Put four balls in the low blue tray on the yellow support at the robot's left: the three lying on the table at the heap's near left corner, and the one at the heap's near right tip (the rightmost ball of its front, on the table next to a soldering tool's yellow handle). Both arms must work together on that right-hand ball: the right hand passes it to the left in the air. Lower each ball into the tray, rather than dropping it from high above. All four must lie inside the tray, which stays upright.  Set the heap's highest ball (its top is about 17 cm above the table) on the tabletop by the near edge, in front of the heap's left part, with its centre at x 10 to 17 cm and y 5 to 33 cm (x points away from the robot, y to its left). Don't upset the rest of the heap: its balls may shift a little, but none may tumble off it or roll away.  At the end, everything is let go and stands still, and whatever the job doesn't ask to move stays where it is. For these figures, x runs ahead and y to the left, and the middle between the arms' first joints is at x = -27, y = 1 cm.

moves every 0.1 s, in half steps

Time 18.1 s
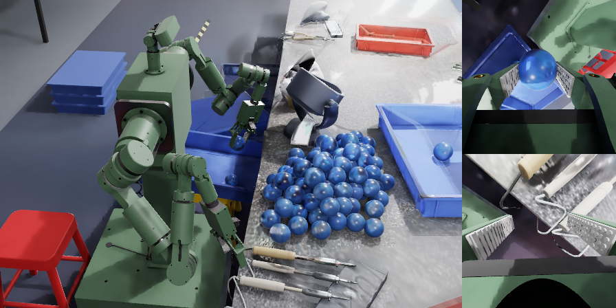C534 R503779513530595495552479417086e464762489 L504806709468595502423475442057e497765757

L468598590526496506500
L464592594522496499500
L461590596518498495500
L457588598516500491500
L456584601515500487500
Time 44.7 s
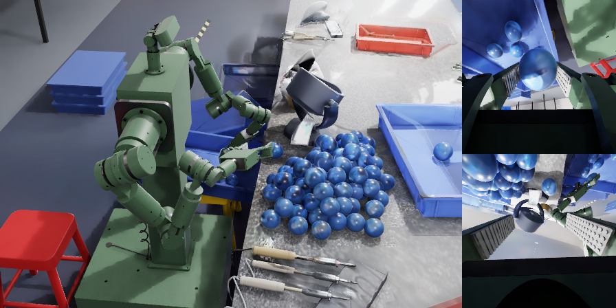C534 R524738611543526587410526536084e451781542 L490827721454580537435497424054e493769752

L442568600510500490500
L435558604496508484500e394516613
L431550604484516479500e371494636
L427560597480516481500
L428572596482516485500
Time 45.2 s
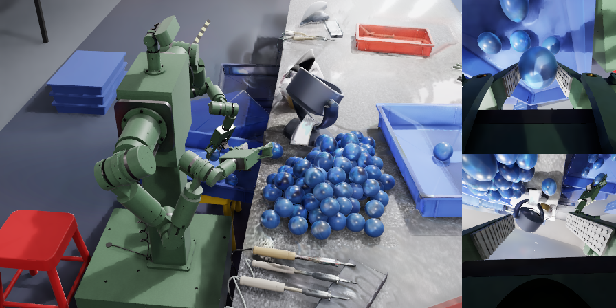C534 R524738611542526587410526536084e451781543 L475844746472591531428501431054e467766784

L439588586488516486500e389428605
L446602575491512489500e405442568
L456600553494506494500
L469590538499506498500
L484568521
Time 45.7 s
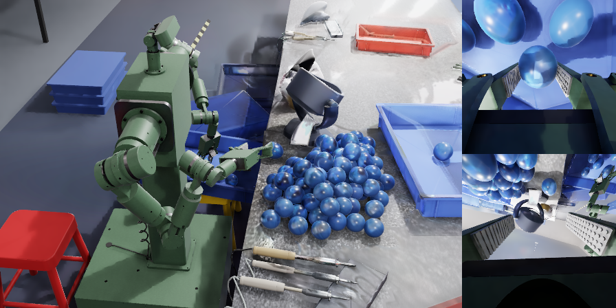C534 R524738611542526587410526536084e451781543 L465869760482595527422503437054e450755798

L491550512
L497534506e483512491
L498522504e484508493
L497512502
hold
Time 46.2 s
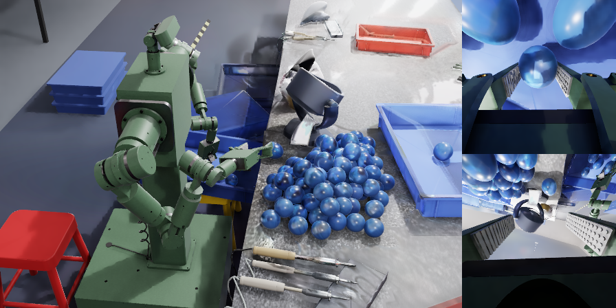C534 R524738611542526587410526536084e451781543 L464876761482595527422503437054e447758796

hold
hold
L499496498498500501531
L501492497498500501531
L504482495500500500524
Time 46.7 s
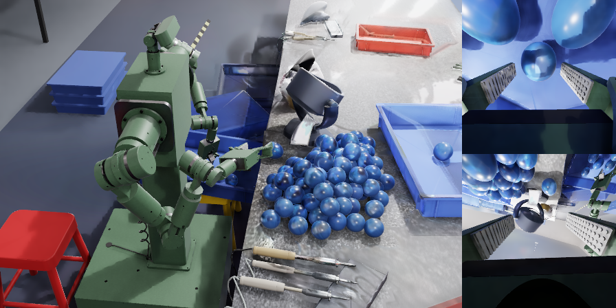C534 R524738611542526587410526536084e451781543 L464874761481595526422502437081e448757797

L506476494500500500507
L511452487
L514430480
L519406473
L523386468
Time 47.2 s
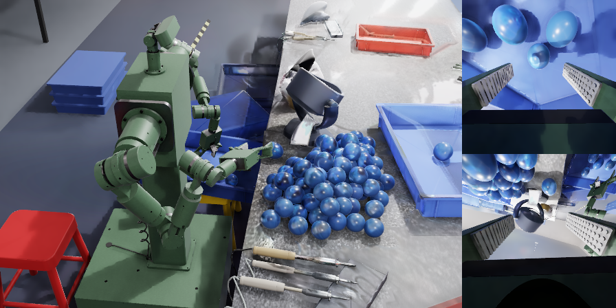C534 R524738611542526587410526536084e451781543 L467855756481595526422502437084e451755798

L523396468e506516487
L521414472e502526480
L513442479
L510464485
L505482493
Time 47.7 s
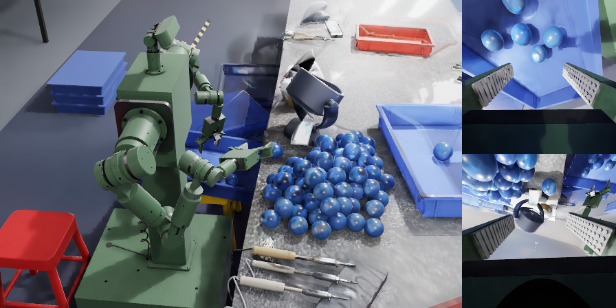C534 R524738611542526587410526536084e451781543 L471838751481595526422502437084e453759795

L503496498
hold
hold
hold
hold
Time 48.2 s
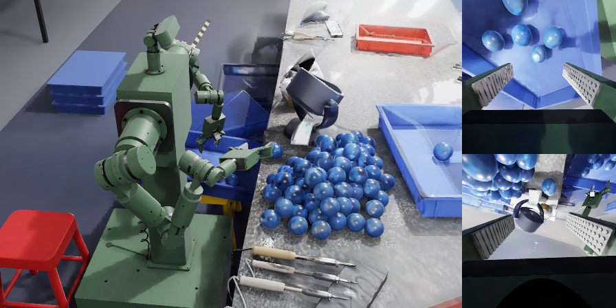C534 R524738611542526587410526536084e451781543 L471838751481595526422502437084e453759795

hold
hold
hold
hold
hold
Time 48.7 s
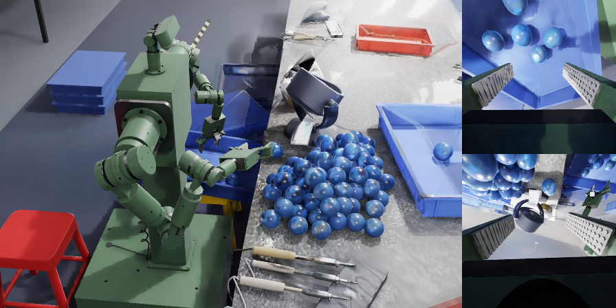C534 R524738611542526587410526536084e451781543 L471838751481595526422502437084e453759795

hold
hold
hold
hold
hold
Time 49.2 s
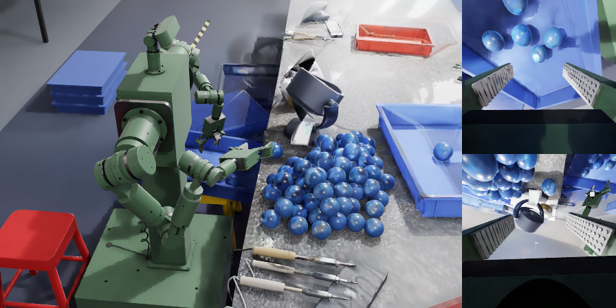C534 R524738611542526587410526536084e451781543 L471838751481595526422502437084e453759795

done
